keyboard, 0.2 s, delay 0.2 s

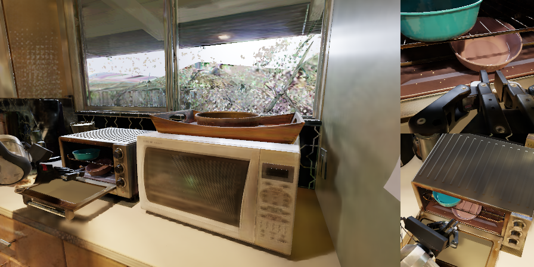R -530 330 809, 52 32 80, 83 6 -56, 15. Camera 439, 0 19 98, 100 0 0

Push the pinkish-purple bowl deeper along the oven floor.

> r1
